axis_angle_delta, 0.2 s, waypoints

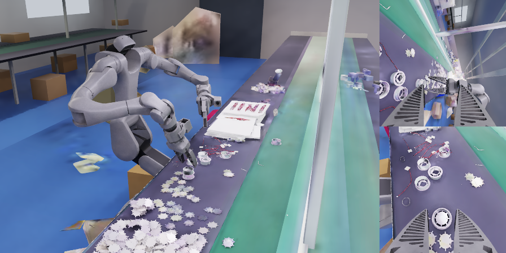R 428 -221 77, 15 48 -87, 95 -31 -1, 64. L 422 30 209, 32 -93 -19, -3 -21 98, 79. Camera 967 -1663 813, -33 88 -34, 94 35 0

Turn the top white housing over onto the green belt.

right position: 0.1 -0.1 0.0; rotation: -0.77 -0.60 0.22 0.4; gripper: 6.4
left position: 2.1 -3.7 3.3; rotation: -0.92 0.28 -0.26 13.5; gripper: 7.8
